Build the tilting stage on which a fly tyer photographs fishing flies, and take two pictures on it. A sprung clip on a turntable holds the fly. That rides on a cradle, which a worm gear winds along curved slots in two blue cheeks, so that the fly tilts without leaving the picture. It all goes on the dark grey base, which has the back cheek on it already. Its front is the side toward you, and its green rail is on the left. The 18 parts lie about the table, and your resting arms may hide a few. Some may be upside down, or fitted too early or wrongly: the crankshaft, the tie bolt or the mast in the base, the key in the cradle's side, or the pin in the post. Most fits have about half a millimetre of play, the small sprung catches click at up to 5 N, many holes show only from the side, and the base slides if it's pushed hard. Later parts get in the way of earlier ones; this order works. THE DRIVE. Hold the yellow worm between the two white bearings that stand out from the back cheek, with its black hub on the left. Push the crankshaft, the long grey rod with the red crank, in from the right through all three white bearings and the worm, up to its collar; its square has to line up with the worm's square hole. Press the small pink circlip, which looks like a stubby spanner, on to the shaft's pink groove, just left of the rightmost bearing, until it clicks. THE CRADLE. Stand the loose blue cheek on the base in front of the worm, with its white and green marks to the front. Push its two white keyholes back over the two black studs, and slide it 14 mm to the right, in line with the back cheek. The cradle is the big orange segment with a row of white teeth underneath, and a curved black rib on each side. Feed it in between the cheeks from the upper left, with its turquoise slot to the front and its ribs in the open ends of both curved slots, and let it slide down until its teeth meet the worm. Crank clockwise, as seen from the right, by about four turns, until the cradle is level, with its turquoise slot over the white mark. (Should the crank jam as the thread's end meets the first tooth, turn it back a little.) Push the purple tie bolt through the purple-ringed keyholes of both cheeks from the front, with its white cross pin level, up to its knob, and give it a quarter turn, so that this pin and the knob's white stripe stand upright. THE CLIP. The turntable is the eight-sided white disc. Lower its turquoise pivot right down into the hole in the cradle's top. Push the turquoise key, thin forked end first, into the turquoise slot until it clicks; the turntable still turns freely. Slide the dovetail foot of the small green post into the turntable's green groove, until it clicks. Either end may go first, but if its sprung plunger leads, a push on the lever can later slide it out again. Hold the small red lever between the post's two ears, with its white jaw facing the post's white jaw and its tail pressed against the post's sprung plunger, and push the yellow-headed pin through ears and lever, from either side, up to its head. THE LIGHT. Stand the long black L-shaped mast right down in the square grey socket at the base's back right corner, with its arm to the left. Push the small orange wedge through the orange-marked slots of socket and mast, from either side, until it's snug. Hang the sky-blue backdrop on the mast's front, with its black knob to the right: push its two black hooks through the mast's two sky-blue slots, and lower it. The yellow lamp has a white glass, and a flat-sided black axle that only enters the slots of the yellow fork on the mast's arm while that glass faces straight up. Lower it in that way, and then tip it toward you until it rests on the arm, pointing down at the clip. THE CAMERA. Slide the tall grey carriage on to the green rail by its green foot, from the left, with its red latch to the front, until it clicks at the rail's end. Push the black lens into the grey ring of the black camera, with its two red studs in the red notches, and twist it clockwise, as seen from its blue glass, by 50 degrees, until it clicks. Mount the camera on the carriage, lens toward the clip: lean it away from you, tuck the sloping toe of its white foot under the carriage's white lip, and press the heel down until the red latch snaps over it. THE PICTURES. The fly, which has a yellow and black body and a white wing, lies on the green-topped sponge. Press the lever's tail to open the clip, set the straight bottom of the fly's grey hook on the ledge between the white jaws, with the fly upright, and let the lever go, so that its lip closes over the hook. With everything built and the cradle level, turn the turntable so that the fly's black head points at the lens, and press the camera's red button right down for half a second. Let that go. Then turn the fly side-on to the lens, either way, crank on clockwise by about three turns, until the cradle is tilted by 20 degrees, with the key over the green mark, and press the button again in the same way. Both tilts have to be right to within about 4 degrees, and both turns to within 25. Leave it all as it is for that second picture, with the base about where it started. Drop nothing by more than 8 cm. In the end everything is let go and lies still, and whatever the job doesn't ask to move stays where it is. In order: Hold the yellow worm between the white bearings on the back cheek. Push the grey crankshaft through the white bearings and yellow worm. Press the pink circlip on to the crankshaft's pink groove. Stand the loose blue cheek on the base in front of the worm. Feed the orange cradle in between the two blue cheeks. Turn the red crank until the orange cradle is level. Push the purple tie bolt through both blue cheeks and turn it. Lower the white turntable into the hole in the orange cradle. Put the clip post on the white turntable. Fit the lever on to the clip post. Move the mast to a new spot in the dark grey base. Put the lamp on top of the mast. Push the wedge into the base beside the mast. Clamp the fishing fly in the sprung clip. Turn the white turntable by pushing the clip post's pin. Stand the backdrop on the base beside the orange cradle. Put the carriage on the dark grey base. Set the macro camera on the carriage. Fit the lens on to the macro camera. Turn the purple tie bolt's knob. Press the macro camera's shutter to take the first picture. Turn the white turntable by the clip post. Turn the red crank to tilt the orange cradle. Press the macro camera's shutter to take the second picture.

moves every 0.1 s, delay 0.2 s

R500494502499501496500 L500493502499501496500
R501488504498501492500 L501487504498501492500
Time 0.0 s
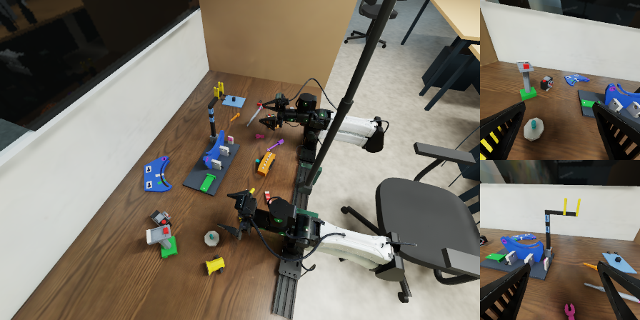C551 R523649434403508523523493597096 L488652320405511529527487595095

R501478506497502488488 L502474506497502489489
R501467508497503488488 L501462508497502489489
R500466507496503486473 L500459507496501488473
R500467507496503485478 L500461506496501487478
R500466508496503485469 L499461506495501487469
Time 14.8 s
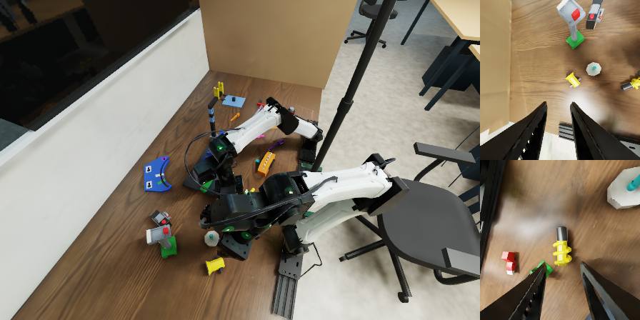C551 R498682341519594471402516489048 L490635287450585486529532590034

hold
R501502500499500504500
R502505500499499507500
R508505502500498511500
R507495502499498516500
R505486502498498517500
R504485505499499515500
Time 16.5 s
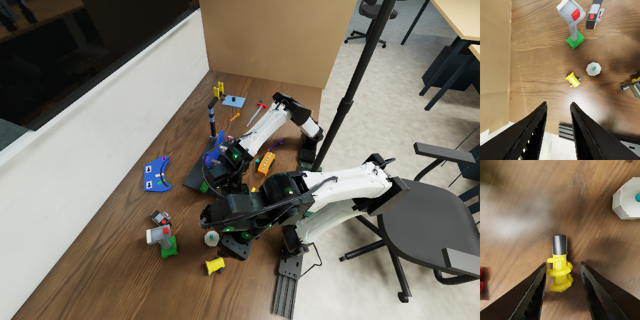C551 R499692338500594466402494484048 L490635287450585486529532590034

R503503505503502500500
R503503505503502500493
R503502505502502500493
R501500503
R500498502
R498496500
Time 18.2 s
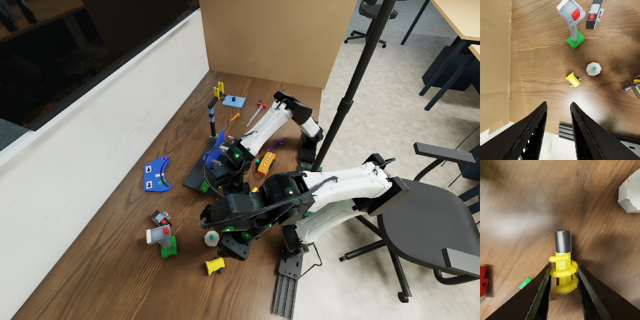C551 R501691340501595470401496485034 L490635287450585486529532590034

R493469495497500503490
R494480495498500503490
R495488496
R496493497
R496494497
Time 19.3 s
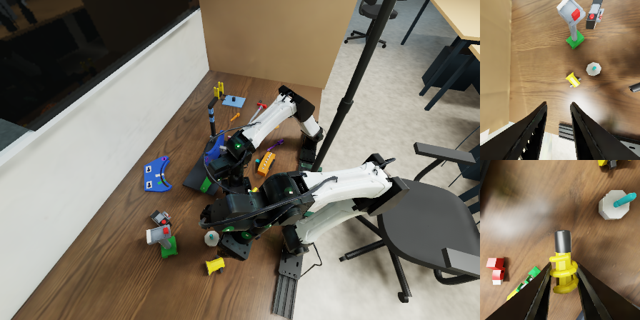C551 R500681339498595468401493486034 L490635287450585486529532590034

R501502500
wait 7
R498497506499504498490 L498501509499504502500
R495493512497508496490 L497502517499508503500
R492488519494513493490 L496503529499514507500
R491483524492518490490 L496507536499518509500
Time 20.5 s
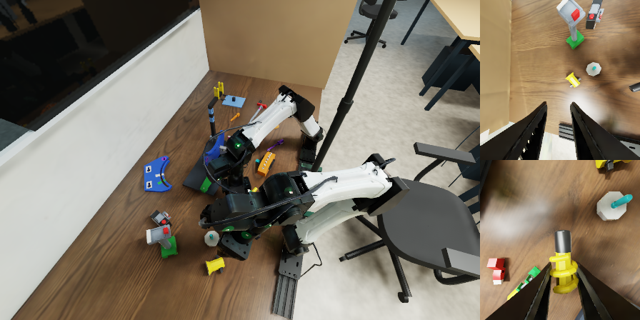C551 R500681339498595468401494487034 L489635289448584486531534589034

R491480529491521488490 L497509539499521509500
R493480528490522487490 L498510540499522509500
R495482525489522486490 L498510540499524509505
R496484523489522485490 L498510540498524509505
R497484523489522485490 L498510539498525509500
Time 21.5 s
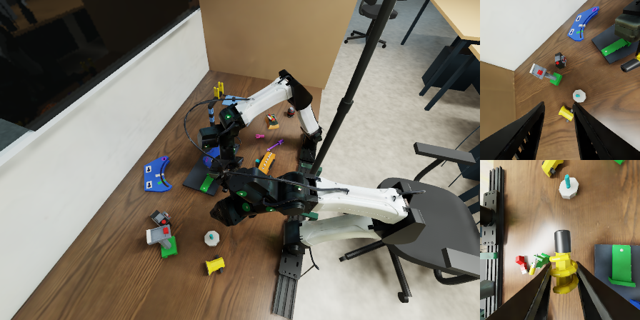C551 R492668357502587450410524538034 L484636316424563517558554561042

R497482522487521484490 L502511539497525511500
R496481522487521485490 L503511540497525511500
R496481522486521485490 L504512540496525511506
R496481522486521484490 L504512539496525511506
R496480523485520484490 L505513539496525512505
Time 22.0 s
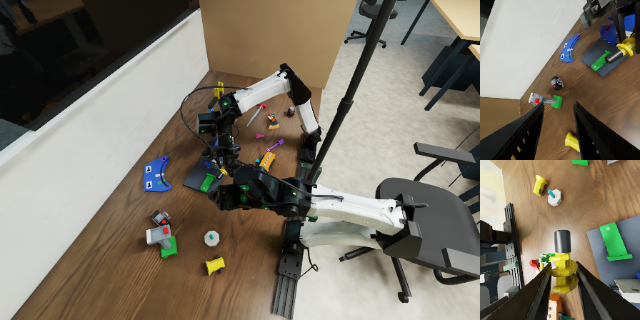C551 R489662365501580439429543556034 L482637329421549537562567542045

R496480522485520484490 L505514539496525512500
R496480523484519484490 L507516540495525511500
R497480523484519484490 L507518540495525511500
R496479524484519484490 L507517540495525512500
R496478524484519484490 L508517539496524512500
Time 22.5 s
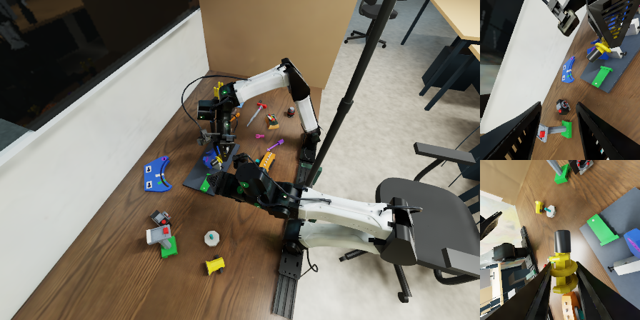C551 R485656373497570429455563564034 L480637343425533557554581523049

R496477524484518485490 L509518539496524512500
R496478524484516486490 L509517539496524513500
R497480520486513489490 L510518539496524513500
R496482518488510491490 L510519539496524513500
R498485511491506495490 L511518538496524513500
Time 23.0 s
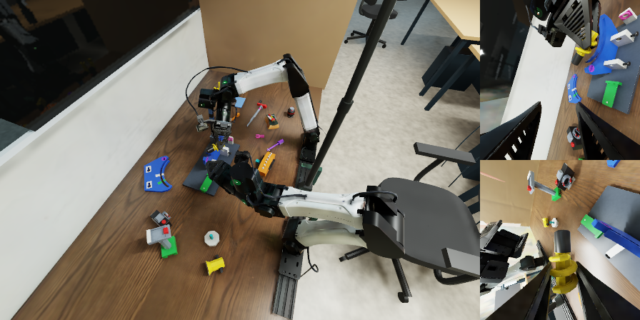C551 R482650383491560421482577561034 L478638357436519574538592509049

R498487506493504499490 L512518535496522512500
R497490504495502501490 L513516528497518509500
R498491504495501502490 L512511524498516508500
R498491504496501502490 L510508521499514507500
R498492504496501502490 L509506520499513506500
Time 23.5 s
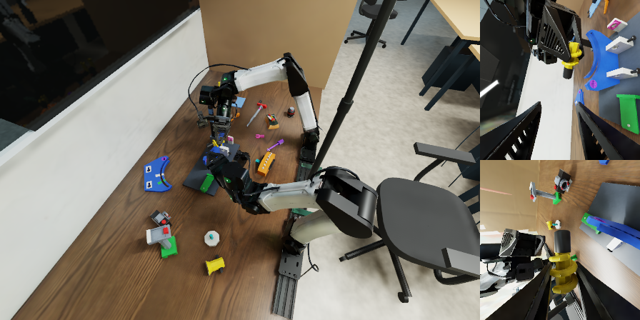C551 R482648384491557418490581558034 L477642368450512586523597500049

R498493504497501502490 L508502518499511506500
R499495503 L508498516500510506500
R499496501 L507497515501509506500
R500497500 L506499515501509505500
L506500515500508505500
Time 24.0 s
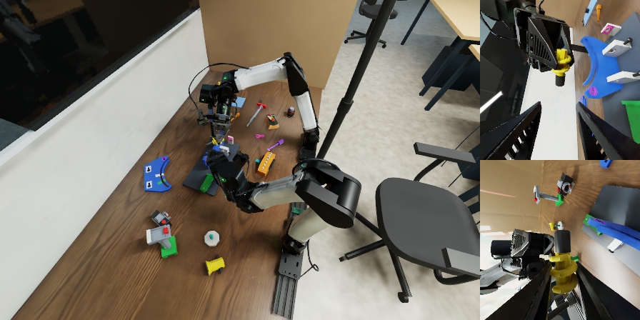C551 R481646385489554416490583555034 L477644372458509590516599498049

L507500514500508504500
L508499511500507503500
L508498509501506502500
L508498508501505502500
L508499507500504501500
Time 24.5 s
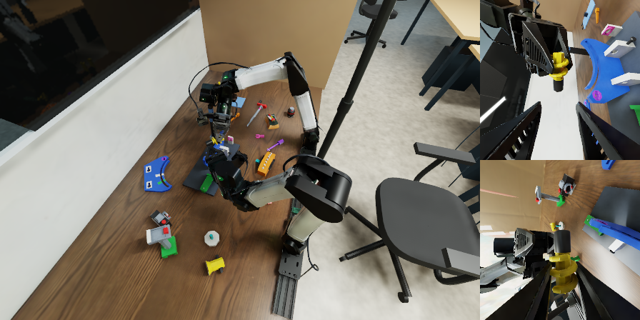C551 R481645385489553416489583555034 L476644374461508592513599497049

L508500507500504501500
L507499506500504501500
L505499505500503500500
L503499503
L502500502
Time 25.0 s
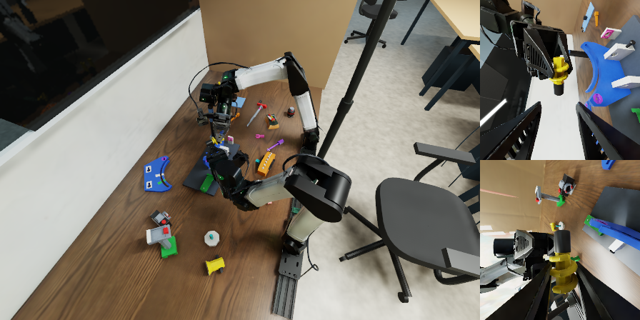C551 R481645385489553416489583555034 L477644376464507593511599497049

hold
hold
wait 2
L497501504501499500505
L494501509502499501505
L491501513
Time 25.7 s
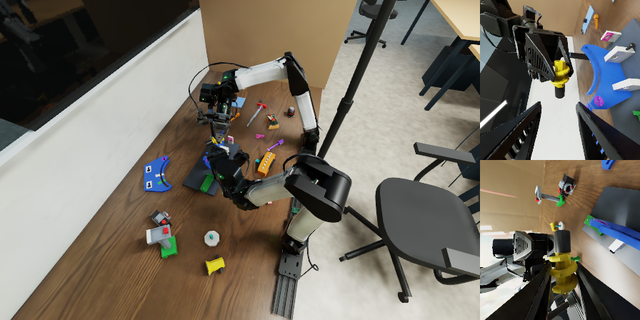C551 R481645385489553416489583555034 L478644376465507593511599497051

L489500513502497500500
L489499512501497499500
L490498510501496499500
L491499508501496499500
L492501507501497499500
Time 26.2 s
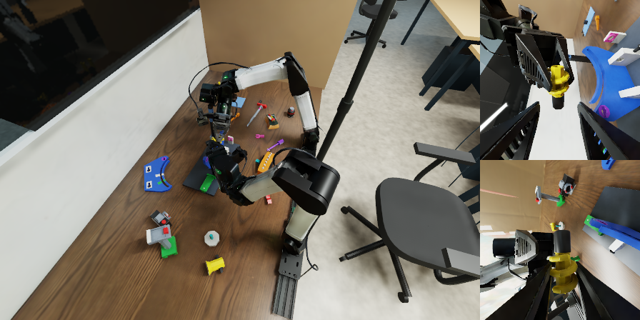C551 R481645385489553416489583555034 L476644383467505594509600498053

L491501506501497498500
L493499503501497499500
L493498504501497499500
L493499505501497499500
L493500503501497499500
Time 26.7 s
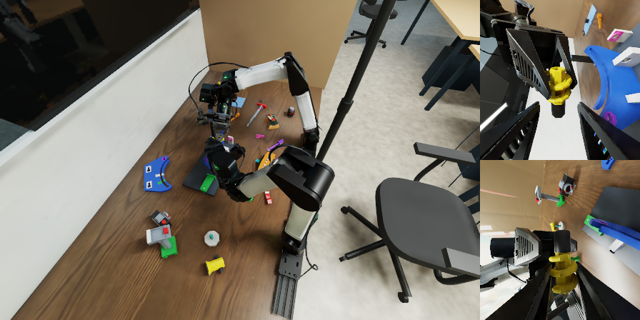C551 R481645385489554416489583555034 L475644386467505594510599498054

L495500500501497499500
L495499499501497499500
L495499499501497499500
L496499499501497499500
L496499499501497499500
L497499499
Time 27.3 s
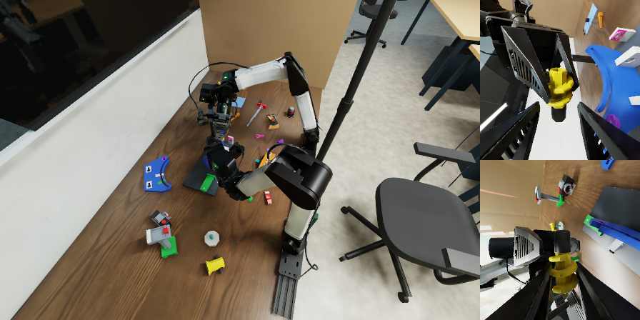C551 R481646385489554416489583555034 L474645387466506594510599498054

L497500499
hold
hold
hold
hold
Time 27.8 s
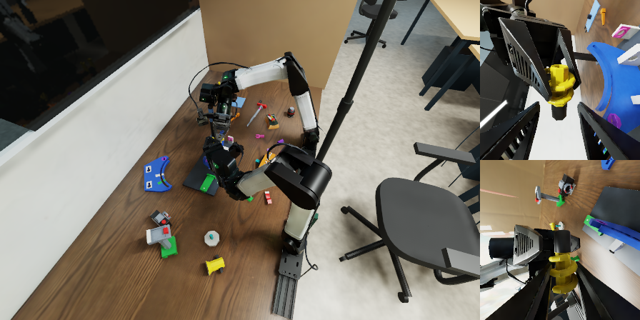C551 R481646385489554416489583555034 L473645387464505593511599499054

L501500500500500500460
L501500500500500500460
L501500500500500500476
L501499500500500500489
L501500500500500500489
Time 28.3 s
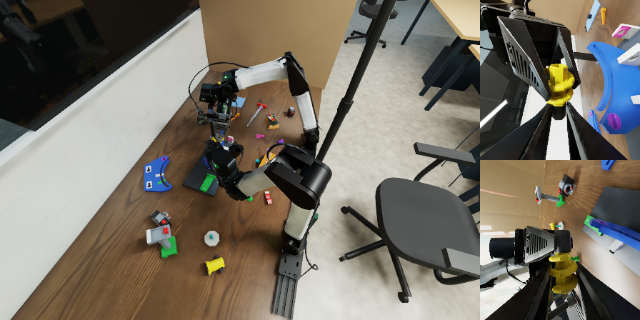C551 R481645385489554416489583555034 L473645387464505593511599499021

L501499500500500500489
L501500500
L501499500
L501500500
L501500500
R500501500500500500514 L500499499
R500501500500500500513 L500500499
R500501500500500500509 L500499499
L500500499
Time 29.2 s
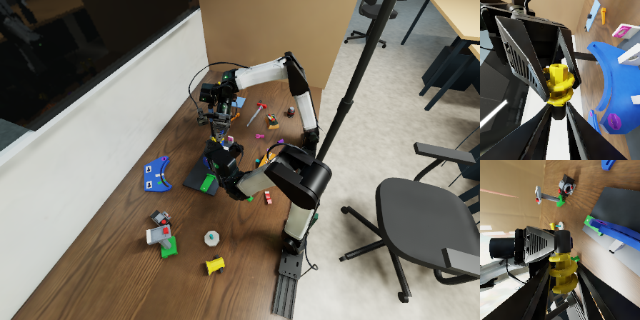C551 R481645385489554416489583555045 L473645387464505593511599499021

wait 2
R501498505
R501494510
R502489517
R499483523
R497483523500500504500
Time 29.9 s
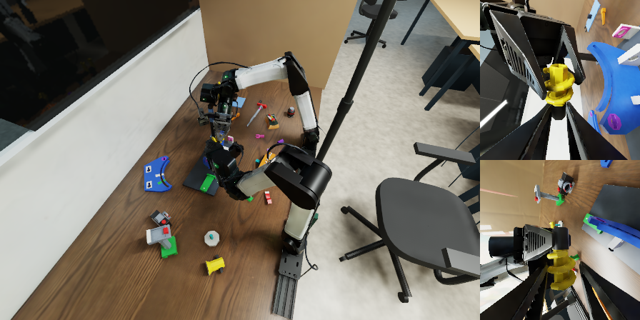C551 R483645388490554416491583555045 L473645387464505593511599499021

R496486521500499504500
R495494513500499503500
R493500506
R494506502
R495506502
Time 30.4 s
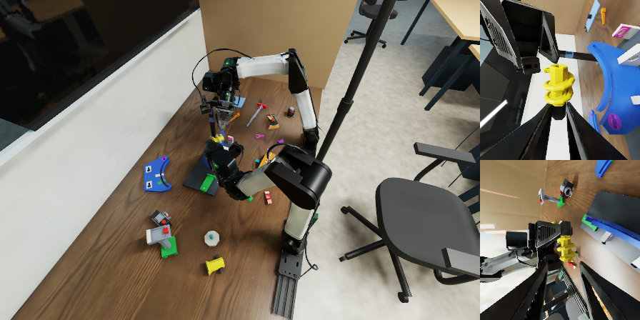C551 R484638395487555417487582556045 L473645387464505593511599499021

R495506501
R495506501
R495506501
R497504501
R498501501
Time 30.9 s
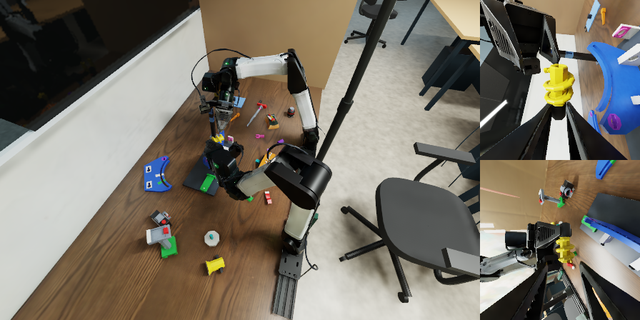C551 R483639395488555417487582556045 L473645387464505593511599499021

hold
hold
hold
hold
hold
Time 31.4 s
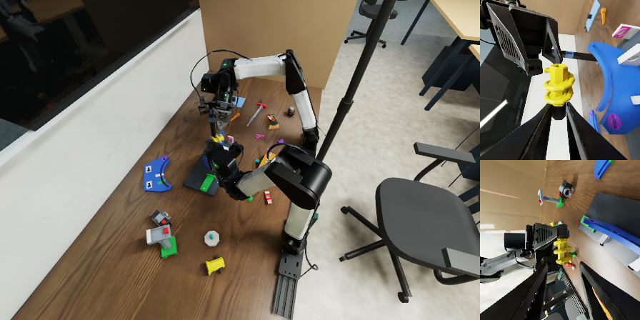C551 R482639395488554417488582555045 L473645387464505593511599499021

R505500506504501501500 L501503501499498497490
R511499513507502502500 L502507503497497494490
R520498523514504503500 L502510504495493489490
R529495530520506505500 L502509506495491487490
R533490533524507508500 L500506506494488487490
R534491534526508508500 L497503506494486487490
R533497535527509506500 L494498507493485489490
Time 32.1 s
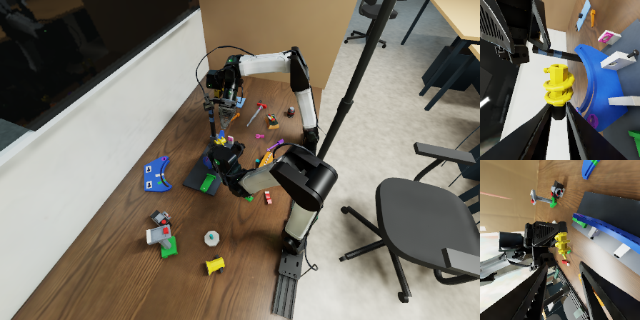C551 R488639403482564425490575566045 L476653388460522589529595489021

R532502536527511504500 L492493508494484491490
R532504536527512503500 L491492508493484492490
R533505537526513503500 L492493508492483493490
R534505537526514502500 L492493509491483494490
R534506538526515502500 L492492510491483496490
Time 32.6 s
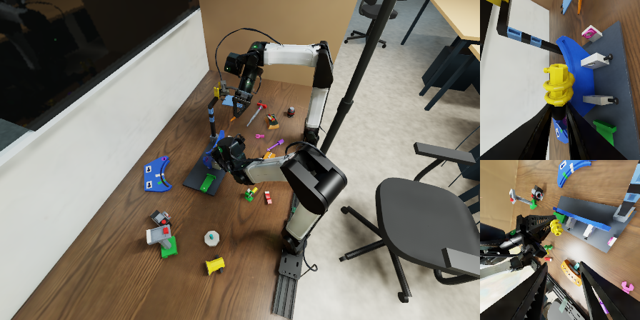C551 R500638415468580449493551585045 L478659389453547574550584479021

R534506538526516502500 L491493510490482497490
R535507538525517501500 L491499509488482497490
R536507538524518501500 L492506509485482498490
R537507539524518501500 L492509509484482500490
R538508539524519500500 L492510509485483503490
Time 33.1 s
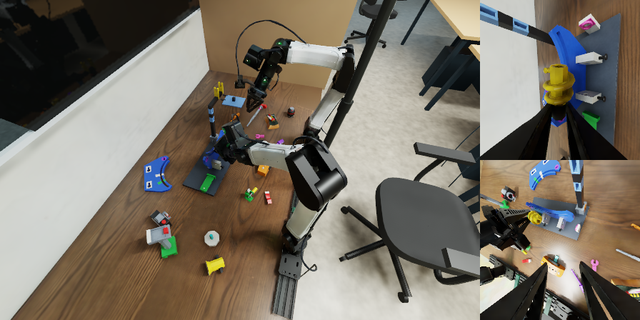C551 R512639427458588479505525597045 L479660392446565553562574473021

R539508539524519500500 L491511509485484505490
R528507530518515500500 L491508506490488504490
R529506530516515500500 L491509505492490505490
R532507532516515500500 L492511504492491505490
R530506528514513499500 L494511506493493505490
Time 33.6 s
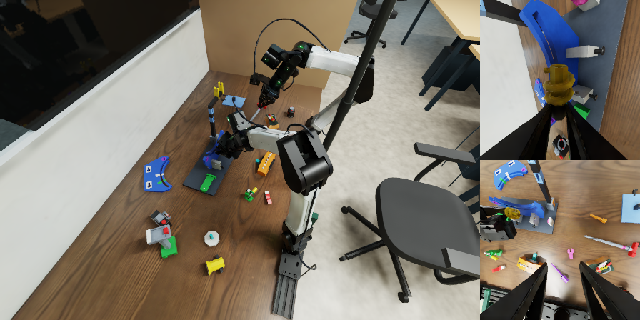C551 R524640438455589506520504598045 L479665394438572531565569469021

R528509530510510498500 L495513505494495504490
R527515534507507495500 L494512504495495503490
R522516527505504495500 L495509505497497503490
R514519525504501495500 L496509506498498502490
R509524527502501495500 L497509506
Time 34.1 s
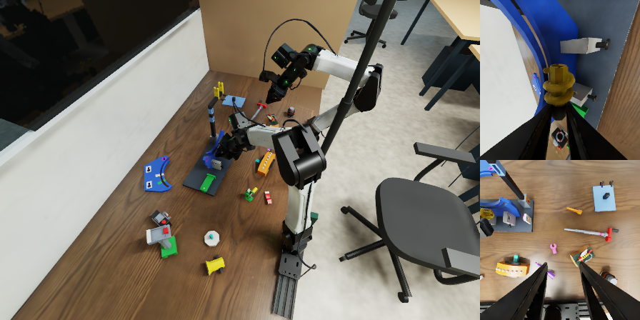C551 R535644450460589521535494593045 L478670394435573521565568467021

R508530531501502494500 L497512506
R507532531500502493500 L497510506
R506531531500501493500 L498510504
R506531532499502494500 L499509503
R506531532499502494500 L499509503
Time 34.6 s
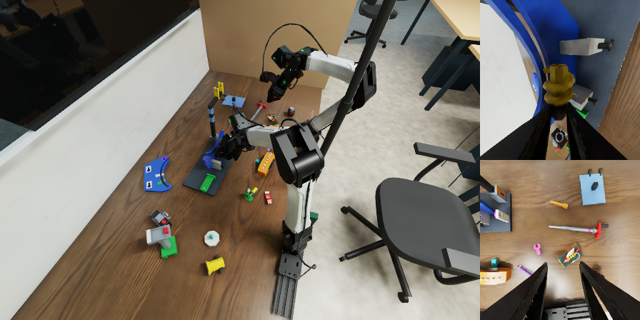C551 R536653464466591523539491592045 L478670395434572521565569468021

R507531531499502494500 L499509503
R507530531499502494500 L499509503
R508528532498502494500 L499507503
R508526533498502495500 L499502503
R506521537500502496500 L499498503
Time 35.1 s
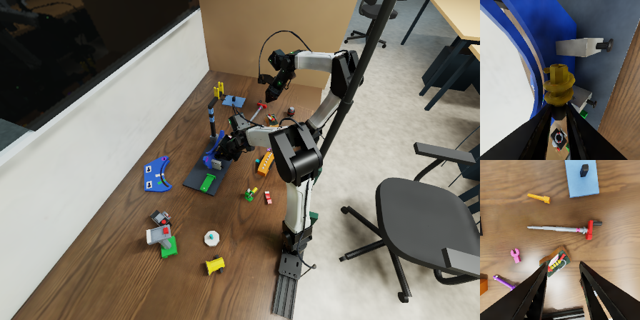C551 R538665478474595520543493590045 L478673395434572520565568467021

R504519538501503497500 L499497503
R504520537500503497500 L499497503
R505520534500503497500 L499497502
R504513524 L499498502
R501512517501501499500 L499498501
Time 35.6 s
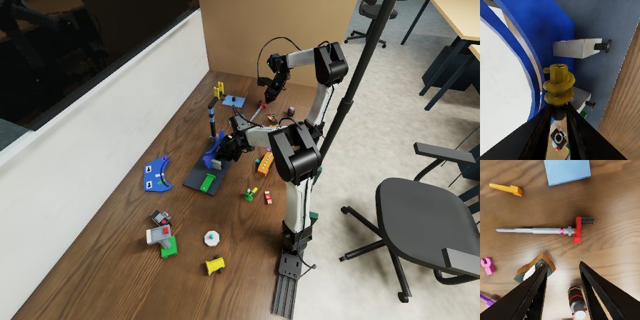C551 R541676493480597516546495588045 L477673395433572520565569467021

R498512514
R498514514501502499500
R499513511
R499508509
R499506508502502499500
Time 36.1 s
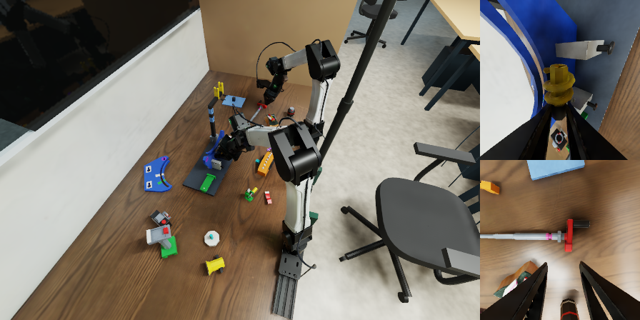C551 R541683497481597514547496588045 L477673396433572520564569467021

R499506507502502499500
R498507506
R498507505
R498507504
R499507502
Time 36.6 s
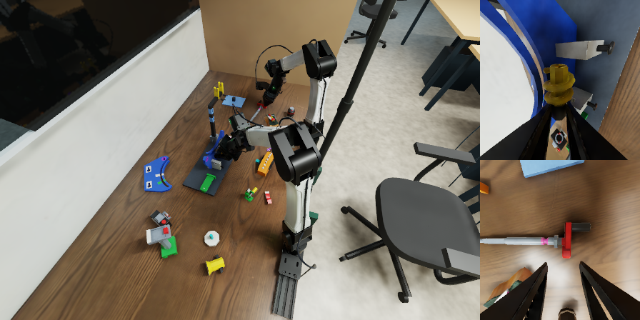C551 R540686499481597515547496588045 L477673396433572520564569467021

R500506501
R501504500
R501503499
R501503499
R501503499
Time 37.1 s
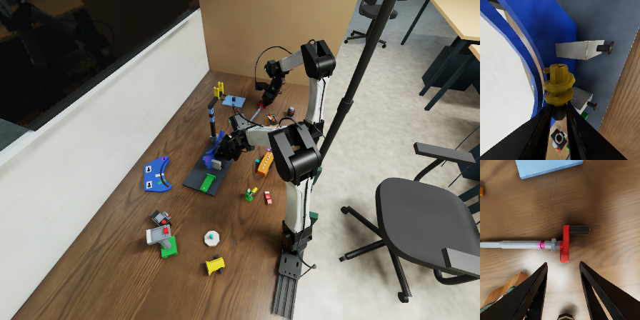C551 R539687500481597515547496588045 L477673396433572520564569467021

R503503499
R503503498
R503503498
R501502498
hold
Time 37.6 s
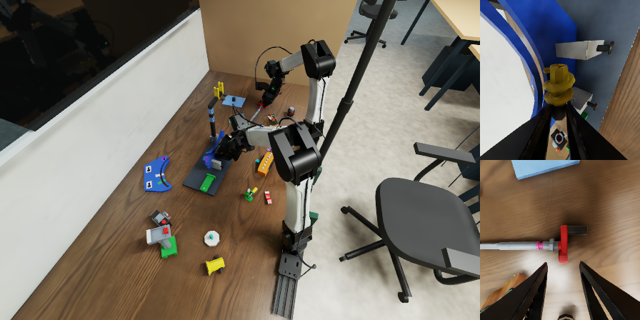C551 R540688500482597516549495587046 L477673396433572520564569467021

hold
hold
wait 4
R498505501
R496510502501499500500
R496513501
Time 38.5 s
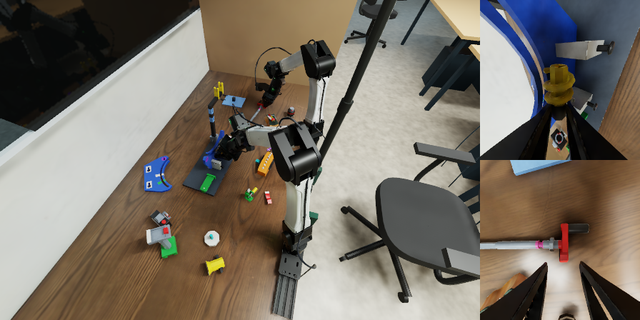C551 R540688500482597517549494587046 L477673396433572520564569467021

R498515499
R499514499
R499512500
R500509499
R501506499
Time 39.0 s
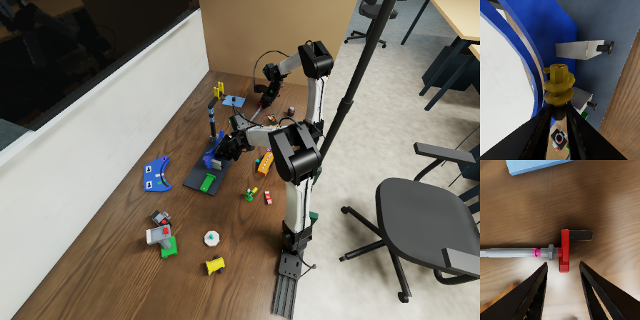C551 R538692501482597518548493588046 L477673396433572520564569467021

R501504499
R501504500
R501504500
R501504499499500499474
R501502500499500500474
R501501500500500500487
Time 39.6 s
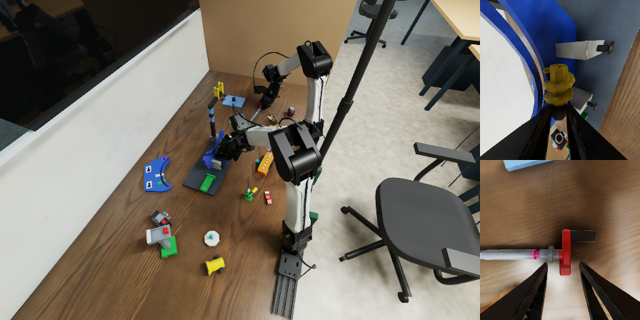C551 R538694501482597517548493588033 L477673396433572520564569467021

hold
hold
hold
R500500500500500500485
R500500500500500500485
R500500500500500500492
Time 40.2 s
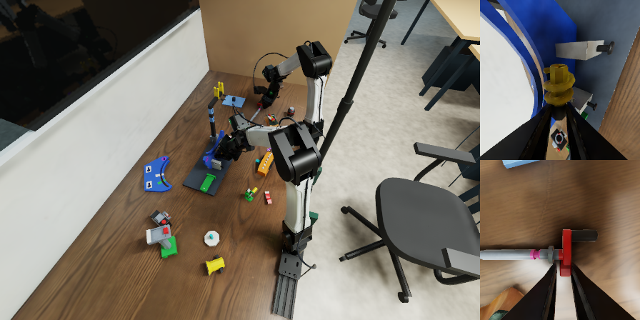C551 R538694501482597517548493588014 L477673396433572520564569467021

R500500500500500500492
R500500500500500500492
R500493500
R500485500
R500476501
R498466503
R496461509504500502490
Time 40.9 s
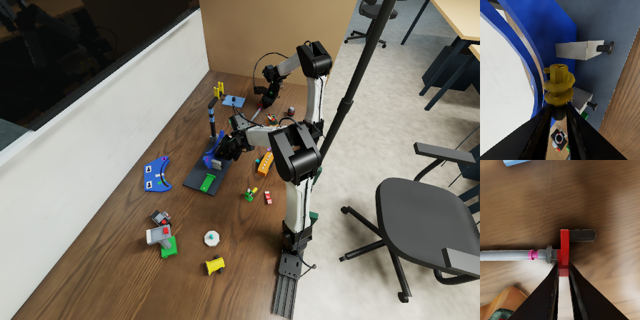C551 R539694499484598514548495588014 L477673396433572520564569467021

R493458514507500504490
R492464514508500505490
R494472511507500504490
R495477509505500503490
R496479508505500503490
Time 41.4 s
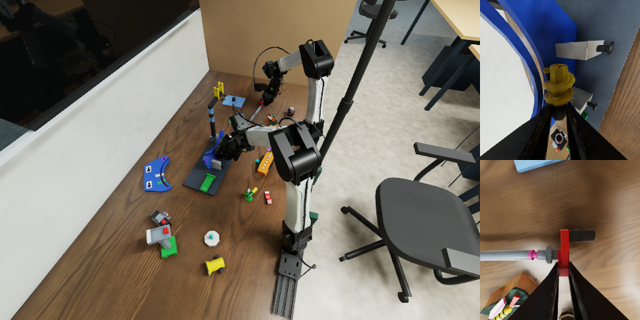C551 R539688499485598513548496588014 L477673396433572520564569467021

R495478510506500503490
R495479510506500503490
R495481509505500503490
R497488505503500502490
R499496501
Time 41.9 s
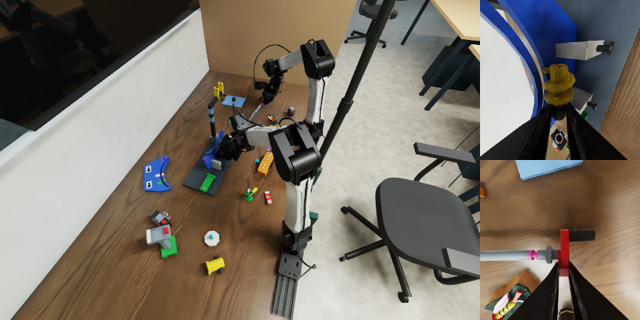C551 R538684501483597516548494588014 L477673396433572520564569467021

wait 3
R492501491500499500490
R484502483499498500490
R474503474499496500490
R470506469498496500490
R473508469497496499490
